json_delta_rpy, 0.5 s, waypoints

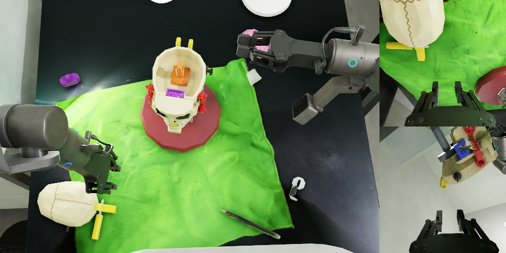R 451 -80 239, 17 99 2, -88 14 46, 25. L 268 159 82, -8 -27 -96, 99 -16 -4, 27. Camera 105 19 891, 30 -1 -95, -3 -100 0

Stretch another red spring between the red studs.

{"right": {"position": {"x": 0.1, "y": 0.2, "z": 0.1}}, "left": {"position": {"x": -48.7, "y": 13.7, "z": -39.8}, "rotation": {"roll": 11.4, "pitch": -3.2, "yaw": -1.4}, "grip": 0.39}}
